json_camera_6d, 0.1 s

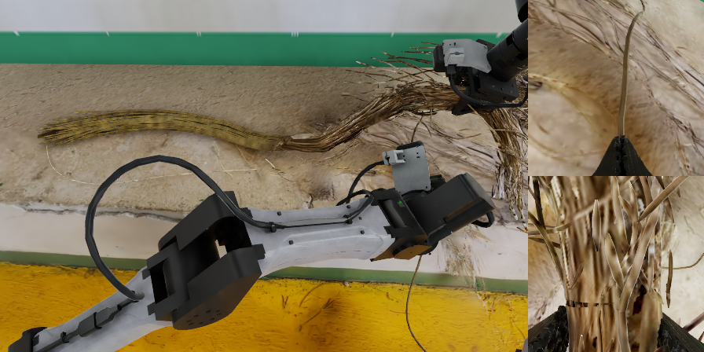R 352 -140 673, -26 39 88, 13 -89 43, 51. L 273 15 672, 34 -36 87, 88 -20 -42, 2. Camera 646, -5 -55 -83
{"right": {"position": [0.352, -0.140, 0.673], "rotation": [-0.956, -0.229, -0.182, 0.132, -0.894, 0.429], "gripper": 0.051}, "left": {"position": [0.273, 0.015, 0.672], "rotation": [-0.321, -0.914, -0.248, 0.884, -0.195, -0.424], "gripper": 0.002}}

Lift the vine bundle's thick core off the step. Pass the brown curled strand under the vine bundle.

{"right": {"position": [0.351, -0.139, 0.672], "rotation": [-0.957, -0.227, -0.180, 0.130, -0.891, 0.434], "gripper": 0.015}, "left": {"position": [0.257, 0.030, 0.715], "rotation": [-0.411, -0.881, -0.232, 0.893, -0.339, -0.296], "gripper": 0.000}}
